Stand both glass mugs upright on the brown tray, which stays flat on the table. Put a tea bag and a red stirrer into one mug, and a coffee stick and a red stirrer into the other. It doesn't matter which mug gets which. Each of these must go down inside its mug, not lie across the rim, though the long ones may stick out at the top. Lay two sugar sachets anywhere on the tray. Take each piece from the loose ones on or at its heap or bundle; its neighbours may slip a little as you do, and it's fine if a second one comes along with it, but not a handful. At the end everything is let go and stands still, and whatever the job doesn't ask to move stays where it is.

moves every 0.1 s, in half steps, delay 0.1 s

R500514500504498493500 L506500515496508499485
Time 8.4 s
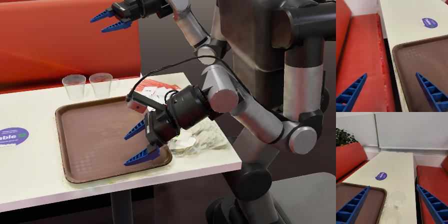C532 R438619573416524451450499586101e541647595 L472656448420559493491499600101e579650461

R503526499508498488500 L509500528491514495485
R503544499515496480500e497480560 L517500550485524493460e513488448
R505558497518494472500e491472579 L520498566482532492468e514482433
R504544501515496480500 L515502543487522494480
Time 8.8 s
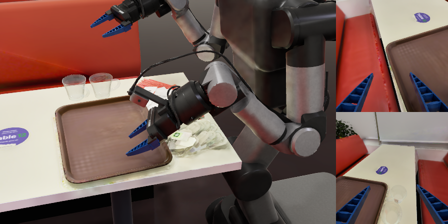C532 R438625572420536451448499585101e539645601 L474656456421562499503506600068e581649456

R504542501515496480500 L515502545489520496466
R504554499517496474500e481466557 L521502558483528494468e494480448
R503536499512498483500e492466561 L515502543487520494480e493476439
R506544502515496482500 L514504540485522493489
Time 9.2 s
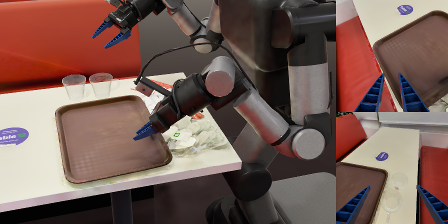C532 R439634572428552454446499584101e536639611 L478656466424565505520515597027e581646448

R506558500518494472500 L518506559484530492492
R503538499513496481500e476464540 L515502545489522496495e480478460
R501534498514496484500e476456547 L515502545489520496500e472472453
R508558503519494475500 L519508557482530492500
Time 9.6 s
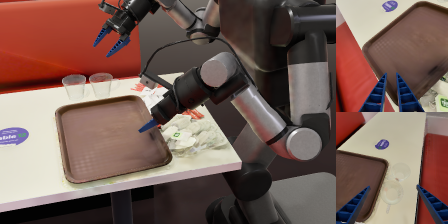C532 R440644572439568459443499582101e531632619 L482658475429570511537523590019e576641439

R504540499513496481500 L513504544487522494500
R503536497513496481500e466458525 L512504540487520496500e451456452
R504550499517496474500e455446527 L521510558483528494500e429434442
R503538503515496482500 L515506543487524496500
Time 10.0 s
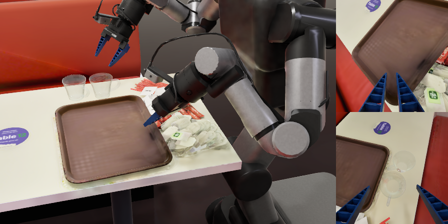C532 R441652572451579464441500581101e526626624 L485659485434574515551528581019e567635431

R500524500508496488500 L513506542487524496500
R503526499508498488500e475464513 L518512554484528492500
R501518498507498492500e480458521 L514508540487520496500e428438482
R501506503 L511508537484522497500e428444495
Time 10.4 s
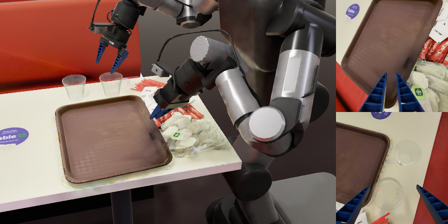C532 R441658572460586469439500579101e520619627 L489661496441578519566533568019e552624427

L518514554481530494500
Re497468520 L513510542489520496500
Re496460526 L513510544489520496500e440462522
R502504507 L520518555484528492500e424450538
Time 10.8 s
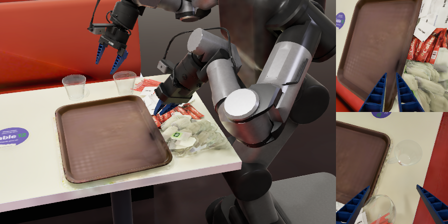C532 R441658572460586469439500579101e519614629 L492663504447582520576536554019e541617429

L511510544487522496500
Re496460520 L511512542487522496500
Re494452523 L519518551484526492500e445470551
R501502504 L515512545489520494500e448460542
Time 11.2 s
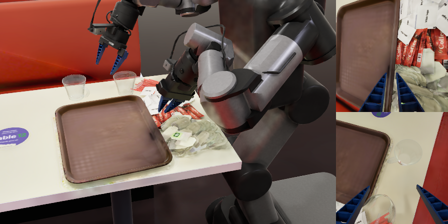C532 R441659573460587470439499579101e519610632 L496667515456587520587536534019e530610437

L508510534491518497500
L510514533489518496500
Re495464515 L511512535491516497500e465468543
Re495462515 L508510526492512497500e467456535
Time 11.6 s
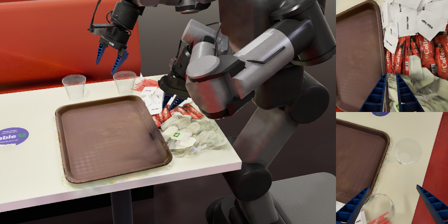C532 R441658572460586469439500579101e519608633 L498670522461590520591535521019e522605445

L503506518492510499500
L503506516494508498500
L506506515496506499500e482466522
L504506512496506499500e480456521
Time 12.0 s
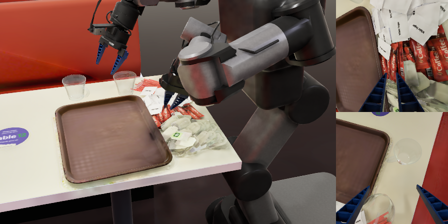C532 R441659572460587470439500579101e518604634 L500671525463591519593535515019e518600450

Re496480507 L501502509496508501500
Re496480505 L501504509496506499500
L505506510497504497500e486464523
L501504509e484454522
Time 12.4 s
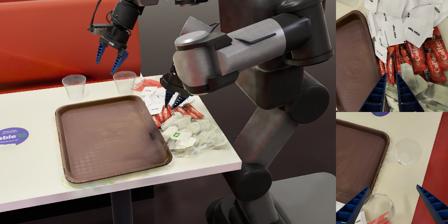C532 R441658572460587470439499579101e518602635 L500672527464592518593534511019e516595453

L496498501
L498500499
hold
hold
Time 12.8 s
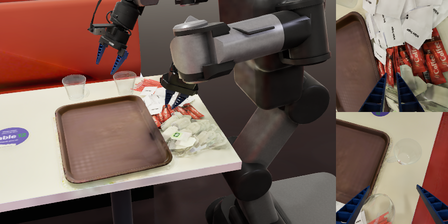C532 R441659572460587470439500579101e518602635 L500672527465592517594534510019e514590455

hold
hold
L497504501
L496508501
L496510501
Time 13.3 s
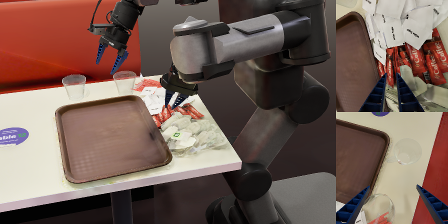C532 R441659572460587470439500579101e518602635 L499673528465592517593534510019e514589456

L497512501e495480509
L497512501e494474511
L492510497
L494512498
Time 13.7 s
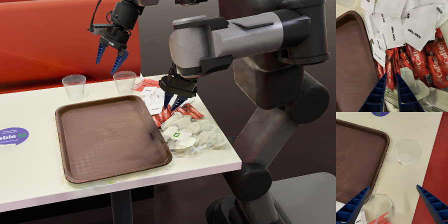C532 R441659572460587470439500579101e518602635 L499675528465592517594534510019e513588457

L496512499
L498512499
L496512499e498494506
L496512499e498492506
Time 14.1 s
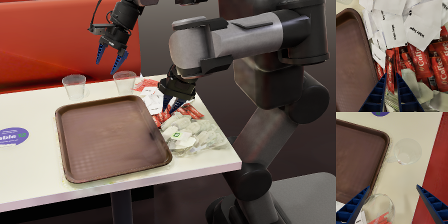C532 R441659572460587470439500579101e518602635 L498677528465592517594534510018e513588457

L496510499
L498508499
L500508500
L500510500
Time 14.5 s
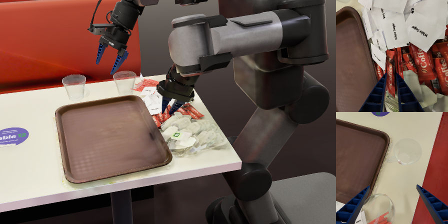C532 R441659572460587470439500579101e518602635 L497679528464592517593534510018e513587458

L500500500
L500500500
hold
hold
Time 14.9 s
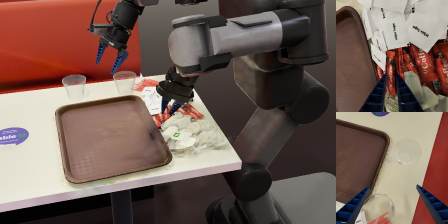C532 R441659572460587470439500579101e518602635 L497679528465592517593534510018e513588458

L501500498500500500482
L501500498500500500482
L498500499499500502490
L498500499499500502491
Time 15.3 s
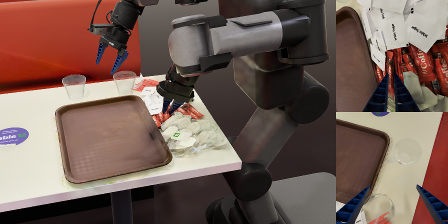C532 R441659572460587470439500579101e518602635 L497679528465592518594534510010e513588458

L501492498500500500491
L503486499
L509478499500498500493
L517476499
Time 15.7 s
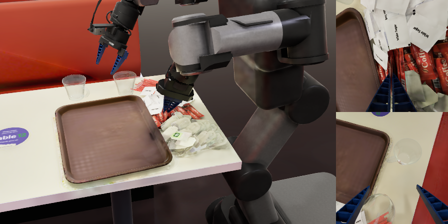C532 R441659572460587470439500579101e518602635 L497677528464592517593535510002e513586458

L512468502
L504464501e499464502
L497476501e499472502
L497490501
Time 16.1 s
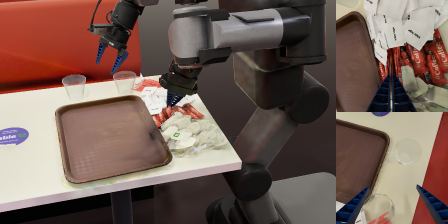C532 R441659572460587470439500579101e518602635 L499671528464592517593534510002e513582458

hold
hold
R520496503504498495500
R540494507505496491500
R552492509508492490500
